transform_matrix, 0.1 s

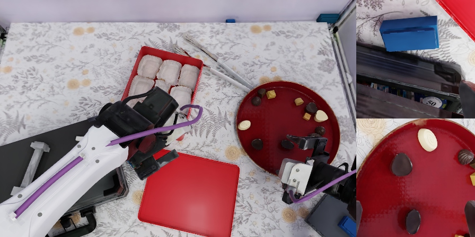R 270 -264 134, 54 62 -57, 82 -22 53, 88. L 296 93 103, 13 -3 -99, -86 -51 -10, 83. Camera 146 -1 755, 34 -2 -94, -3 -100 1
right matrix: -0.201 0.820 0.535 0.270 0.750 -0.222 0.623 -0.264 0.630 0.527 -0.571 0.134; gripper: 0.088
left matrix: 0.500 -0.856 0.134 0.296 -0.861 -0.508 -0.031 0.093 0.094 -0.100 -0.991 0.103; gripper: 0.083

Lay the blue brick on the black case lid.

right matrix: -0.200 0.822 0.534 0.270 0.750 -0.223 0.623 -0.264 0.631 0.525 -0.571 0.134
left matrix: 0.498 -0.852 0.161 0.302 -0.864 -0.504 0.000 0.098 0.081 -0.139 -0.987 0.081; gripper: 0.084
